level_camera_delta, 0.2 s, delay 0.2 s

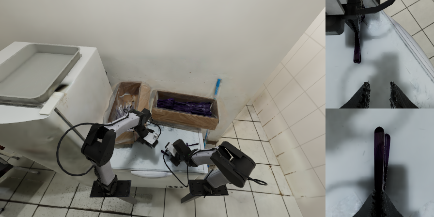R 79 904 303, -44 85 28, 59 4 81, 6. L -45 790 331, 43 84 -33, -61 0 -79, 23. Camera 940, 2 79 62, 100 -3 0

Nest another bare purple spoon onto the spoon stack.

R500500500500500500518 L500500500500500500501
